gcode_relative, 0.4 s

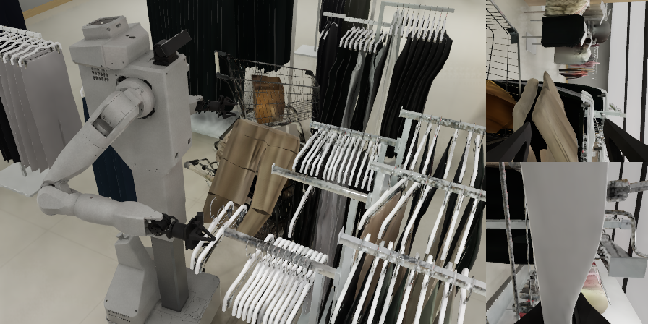R 426 -416 1220, 100 -5 -3, 3 0 100, 13. L 127 687 1131, 95 27 -14, 14 1 99, 63. Camera 890 -1474 2338, -26 78 -56, 95 32 0

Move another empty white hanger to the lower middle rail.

T1 G91 G1 X20.2 Y92.1 Z-0.4 A-0.2 B0.3 C1.3 S0.0
T2 G91 G1 X0.0 Y0.0 Z0.0 A0.0 B0.0 C0.0 S64.5
